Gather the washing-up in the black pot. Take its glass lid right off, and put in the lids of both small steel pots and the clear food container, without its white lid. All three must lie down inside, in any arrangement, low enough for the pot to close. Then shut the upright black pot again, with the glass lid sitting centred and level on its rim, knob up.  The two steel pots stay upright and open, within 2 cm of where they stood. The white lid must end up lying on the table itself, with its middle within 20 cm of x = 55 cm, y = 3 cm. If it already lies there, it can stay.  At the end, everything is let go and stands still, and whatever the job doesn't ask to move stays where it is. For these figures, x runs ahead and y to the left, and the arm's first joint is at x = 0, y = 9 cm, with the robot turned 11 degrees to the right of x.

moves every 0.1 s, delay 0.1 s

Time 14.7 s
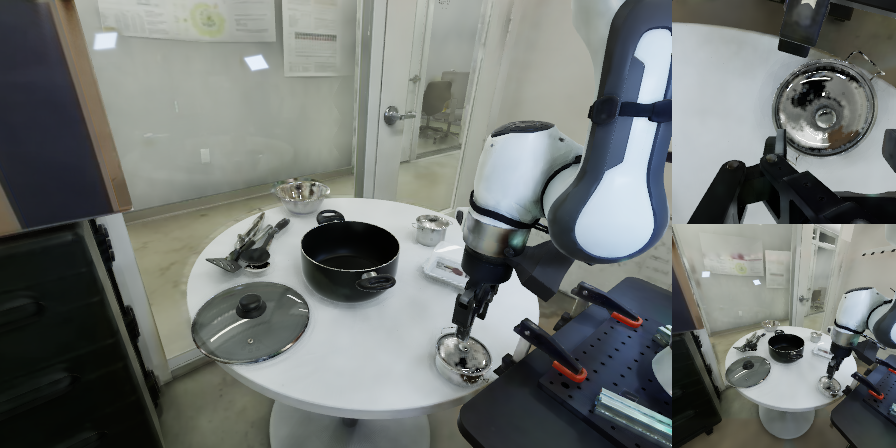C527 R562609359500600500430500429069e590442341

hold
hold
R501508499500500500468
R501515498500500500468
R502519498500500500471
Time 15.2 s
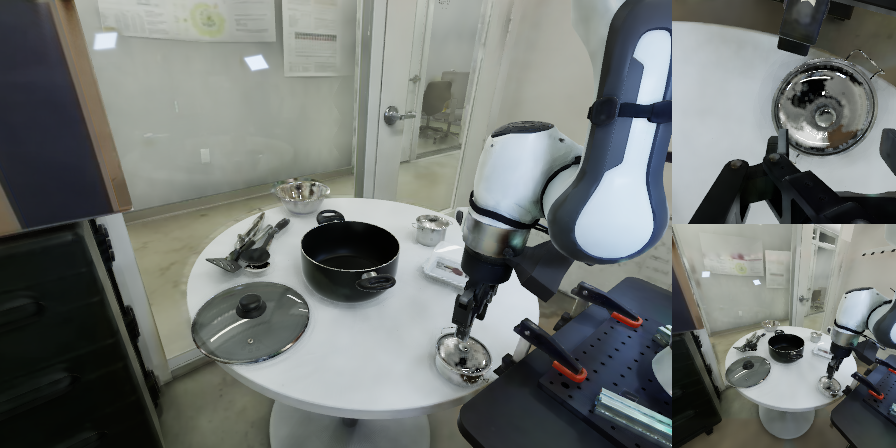C527 R561610359499600500430500428061e589443341

R502521498500500499481
R501520500500500499491
R500517500
R499515501
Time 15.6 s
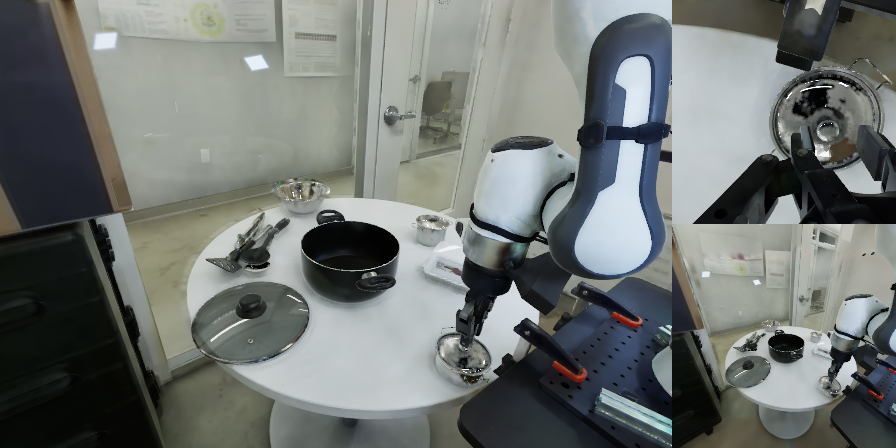C527 R562615358500600500431500428037e583447344

R499511501
R500510501
R500510501
R500509501
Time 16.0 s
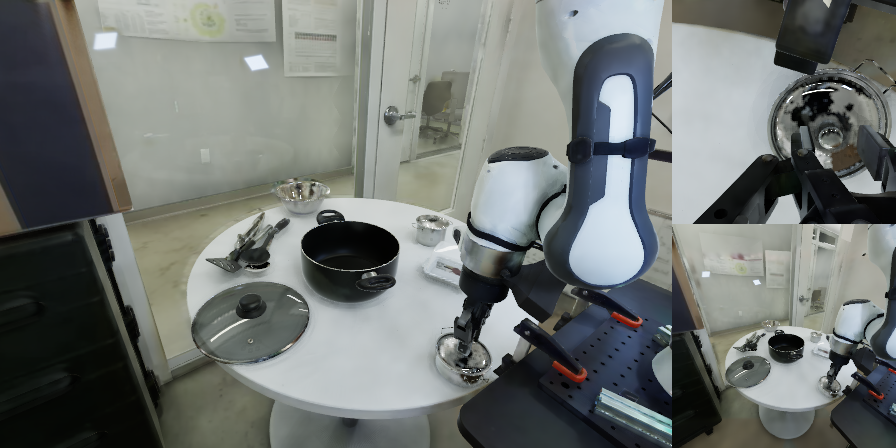C527 R562618358500600500431500427037e580450345

R500507501
R500505501
R500503500
hold
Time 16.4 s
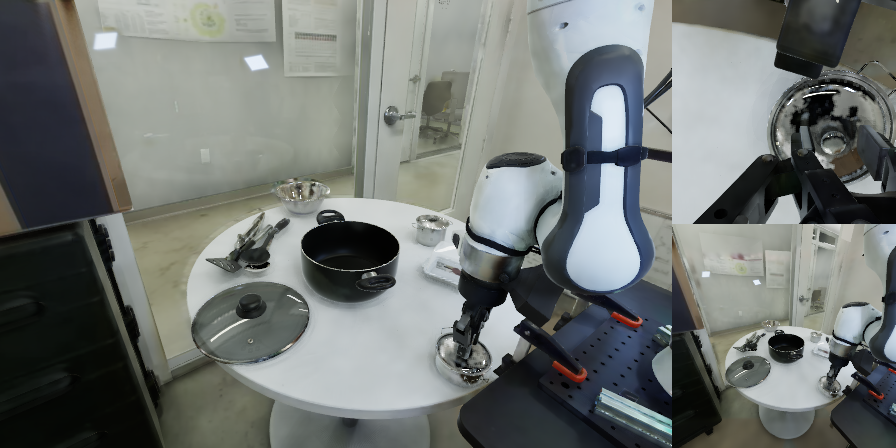C527 R562620358500600500431500427037e578452346

hold
hold
hold
hold
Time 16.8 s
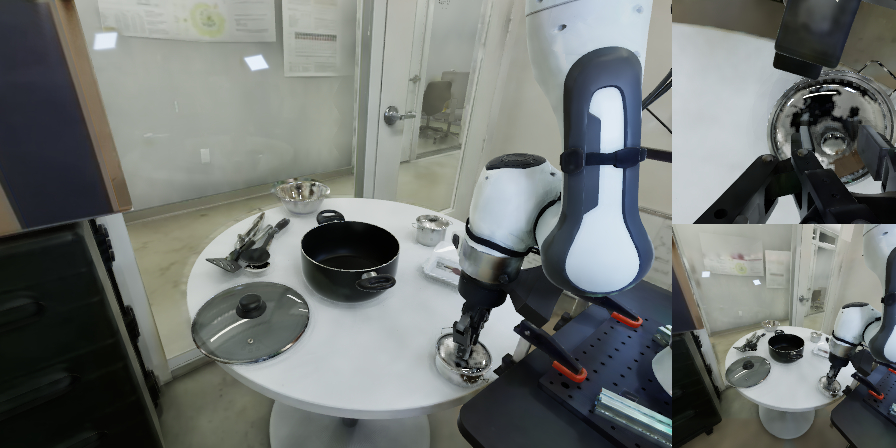C527 R562620358500600500431500428037e577453346

hold
hold
R500500500499500500463
R500500499499500500463
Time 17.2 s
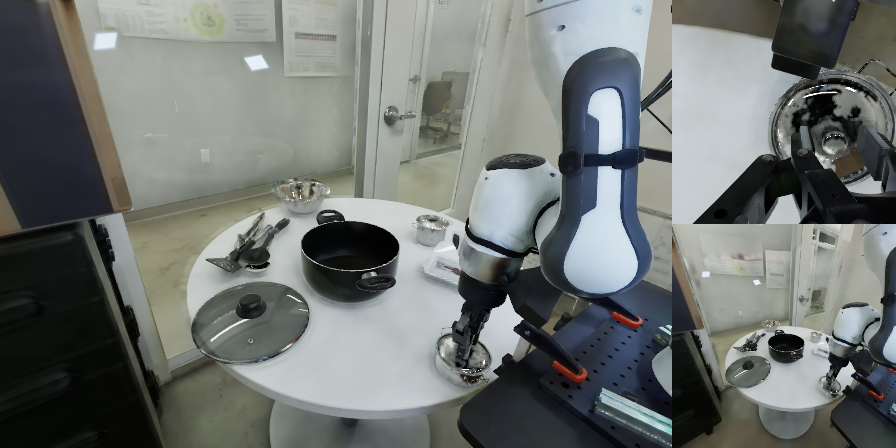C527 R562620358500600500430500428036e577453346

R500499499499500500466
R500500499499500500476
R500500500499500500483
R500499500499500500483
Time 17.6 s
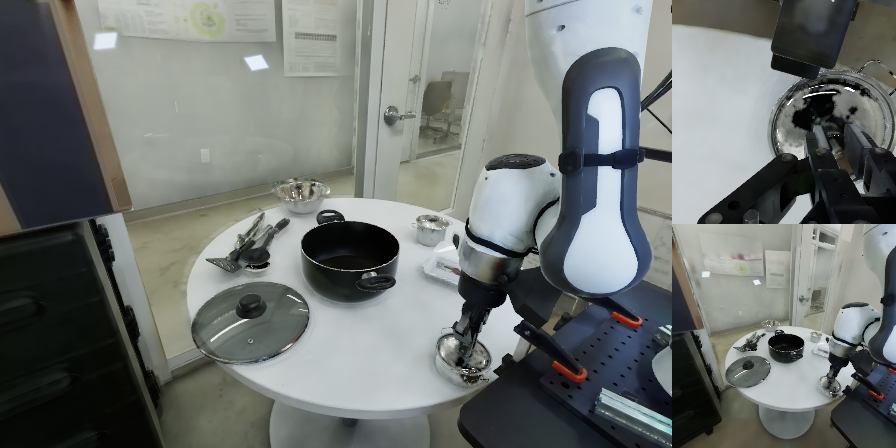C527 R562620358500600500430500428017e577453346

R500499500500500500483
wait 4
R500489500
R500479500
R500457500
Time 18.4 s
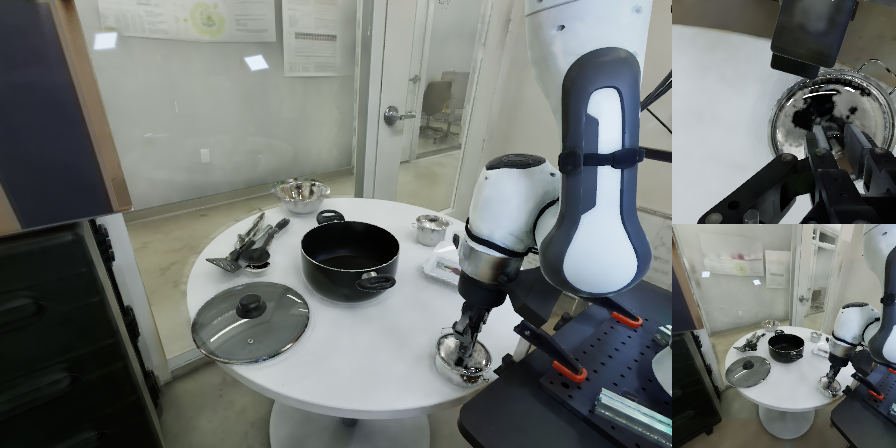C527 R562620359500600500430500428017e579451346

R502436499
R503414499
R504399500500498500490
R503395508
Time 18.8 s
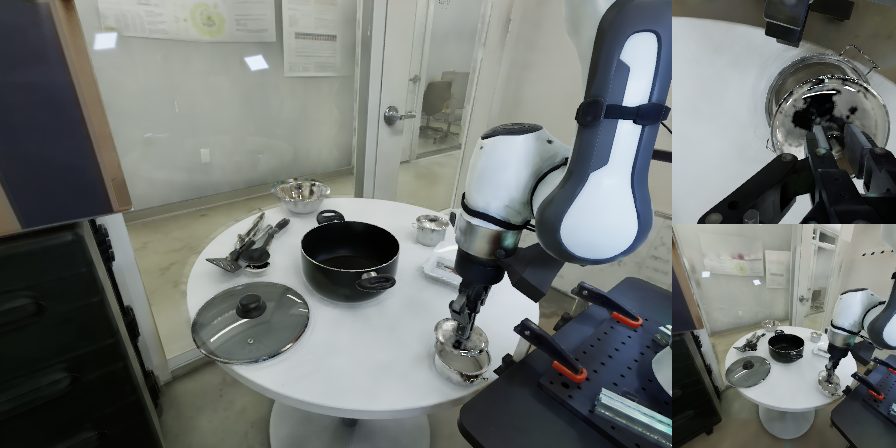C527 R560607359501600499430500429017e592442339

R498396515501497502490
R489412526502497503490
R485433533501498503490e550494462
R475463548500498501490e501500498
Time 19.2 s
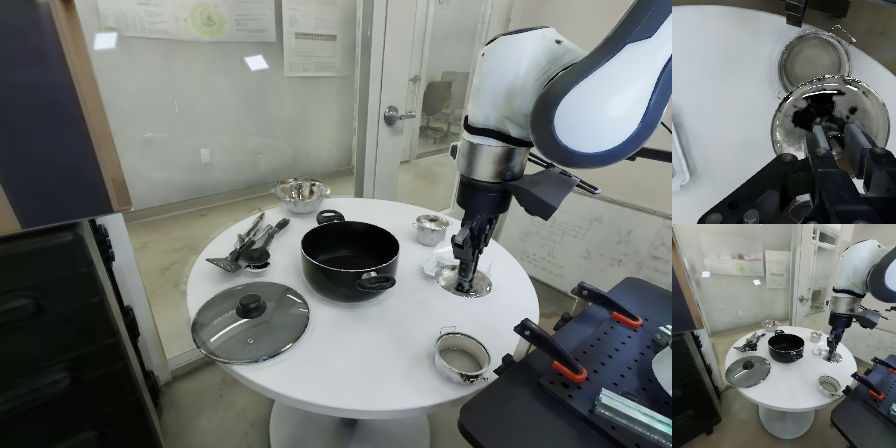C527 R556580365500600500431500428017e620431322

R466486561
R458509570498497498490
R453526575497496497490
R451541576496496496490
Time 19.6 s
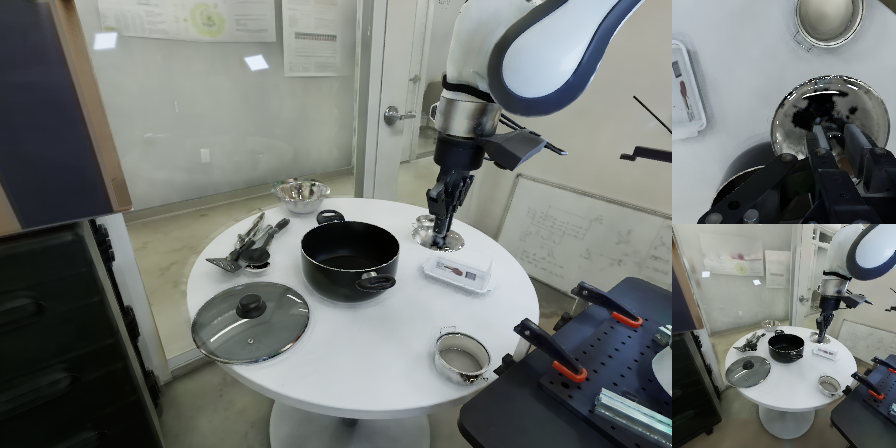C527 R547572381497600503432500427017e618432324

R451549578497497496490
R452557577497497497490
R453562575498497498490
R457571568499497498490
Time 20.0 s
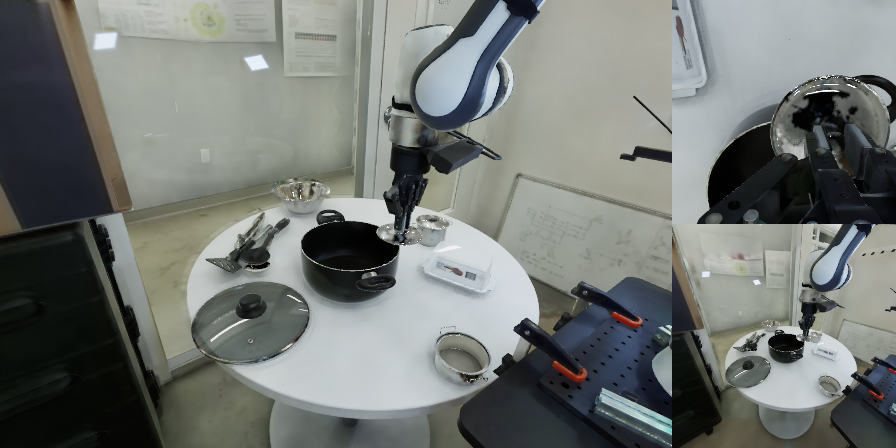C527 R535582402499600501433500426017e599439343

R460578561499497499490
R469582546500497500490
R477582534
R486572522
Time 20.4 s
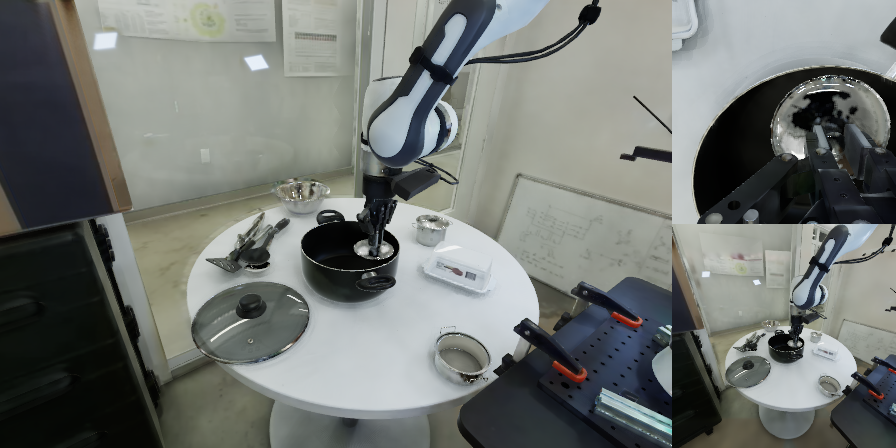C527 R525602417500600500434500425017e585455359

R490560515
R493544511
R495533510
R496524509
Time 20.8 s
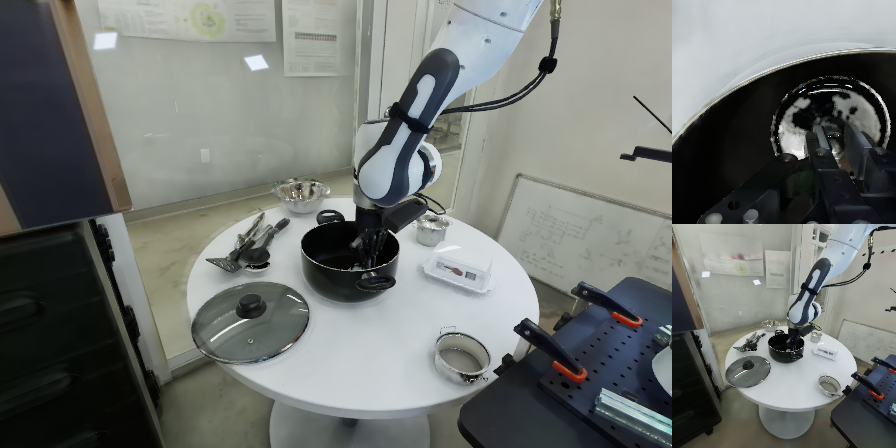C527 R523620419500600499434499424017e577468367

R497519507
R498516506
R499514506
R500511505
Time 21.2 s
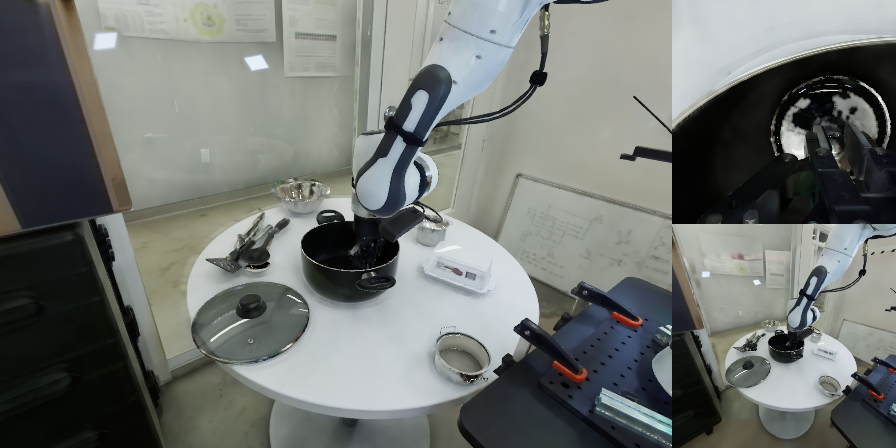C527 R522624420500600499434499424017e576472369

R500508505
R500506505
R500505505
R500505505
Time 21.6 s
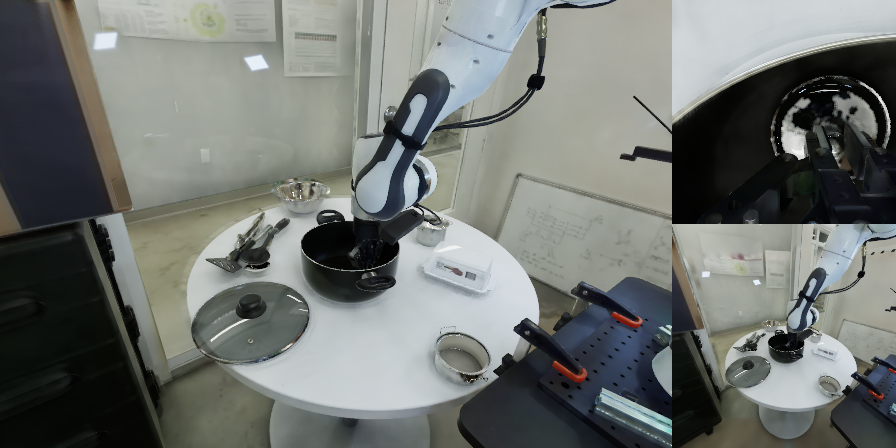C527 R522626420500600499435499424017e575473369

R501505504
R501504503
R501502501
hold
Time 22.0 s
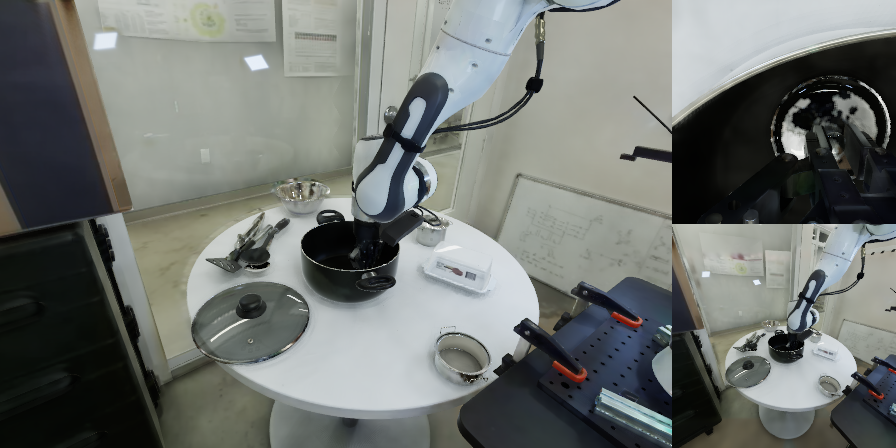C527 R522627422500600500436500424017e575474369

hold
hold
hold
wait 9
R501499500500499499527
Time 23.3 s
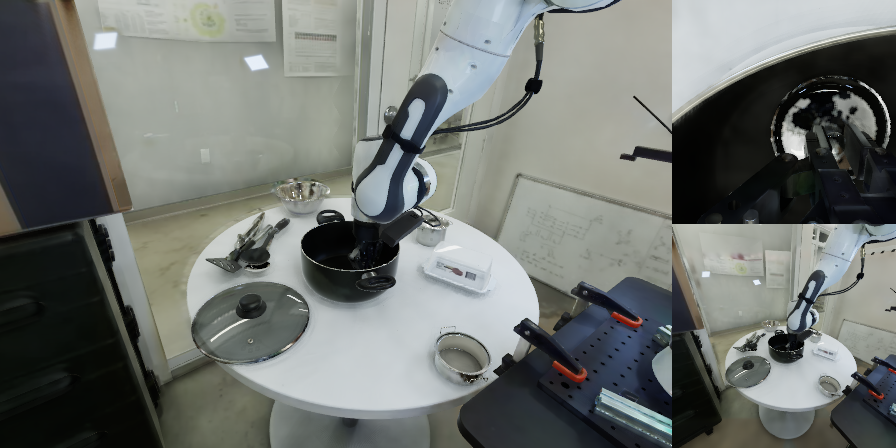C527 R522627422499600500436500423017e575474369

R500499500500499499527
R500499499500500499527
R500499499499500500518
R501499500499500500509
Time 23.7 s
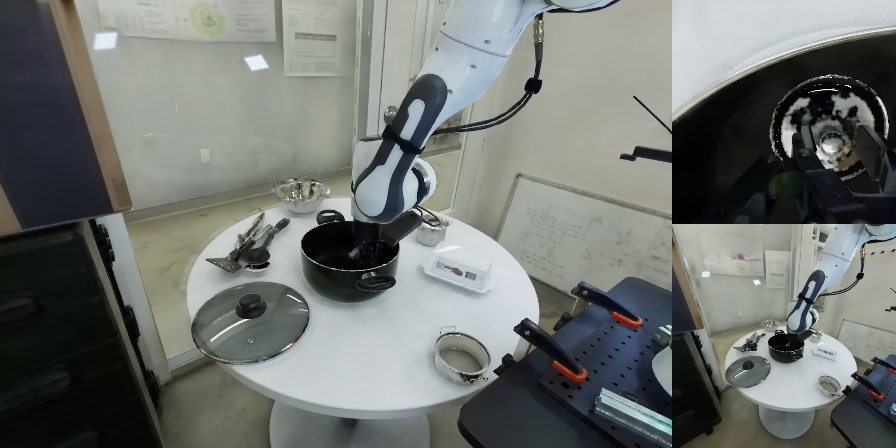C527 R522627421500600500436500423040e574474369

hold
hold
hold
hold
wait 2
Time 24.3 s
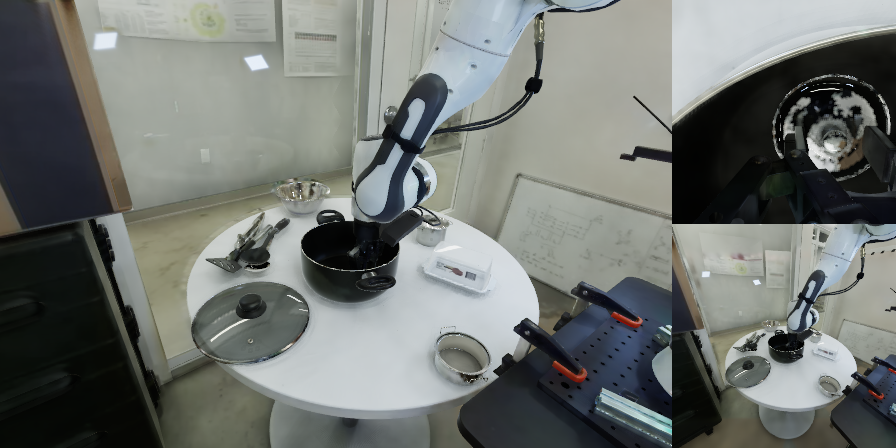C527 R522627422500600500436500423044e575474369

R499500498
R498485498
R498471499
R502450502
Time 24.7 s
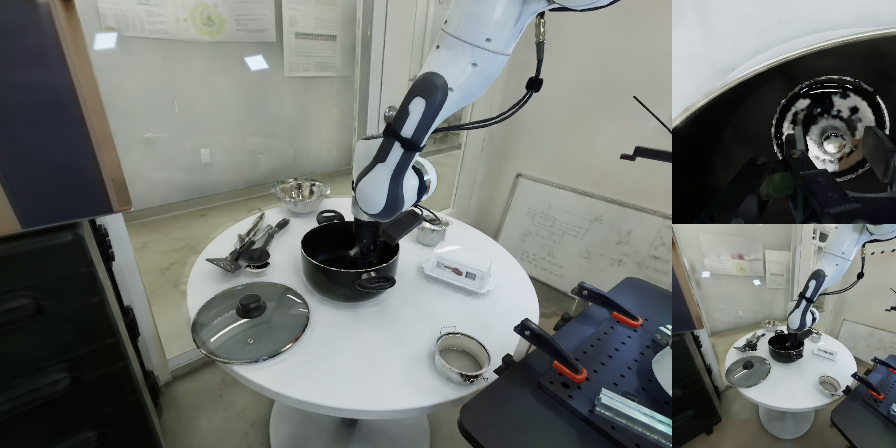C527 R522626422500600500436500423044e576473369

R507434504500499500500
R521434512
R533440520
R549455534500498500500
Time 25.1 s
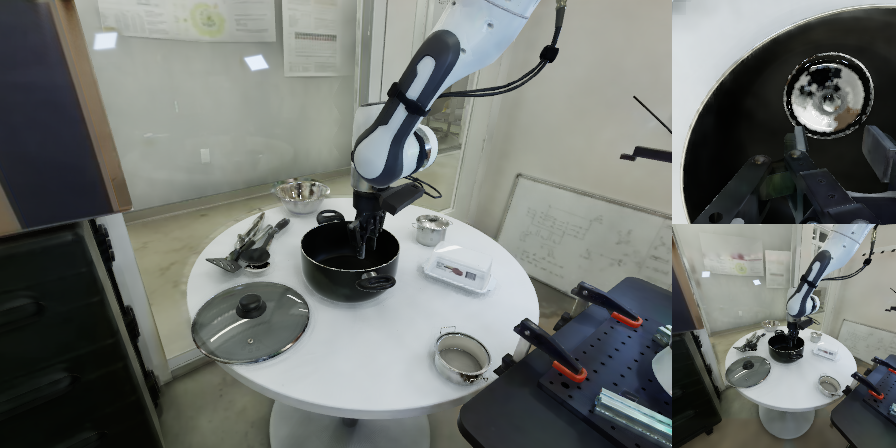C527 R523609426500600500437500423044e581464366

R560469545
R565481552
R566489556500498500500
R563494558
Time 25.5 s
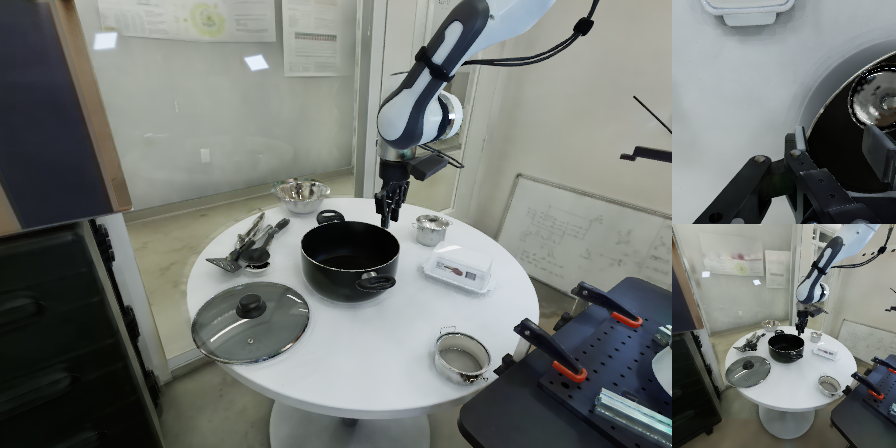C527 R540598441500600500438500422044e591457367

R560497561500497500500
R557500564
R556505567500497500500
R551512565
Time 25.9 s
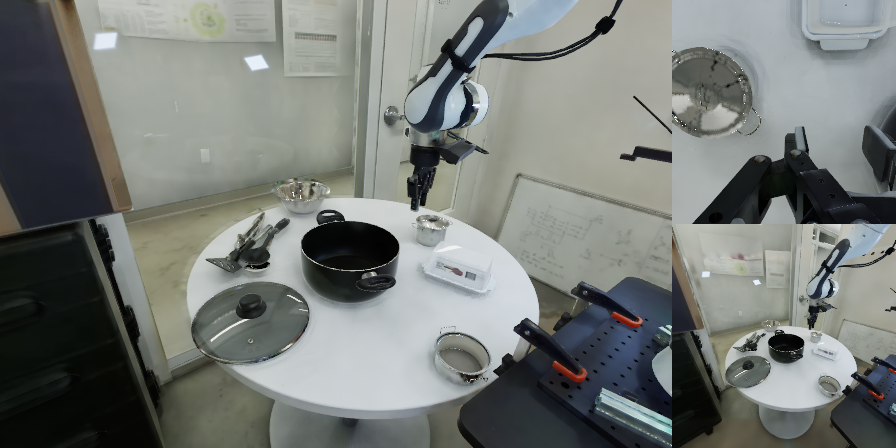C527 R561594458500600499440499420044e600458373

R546518563
R533525550501498500500
R522530539
R509531525
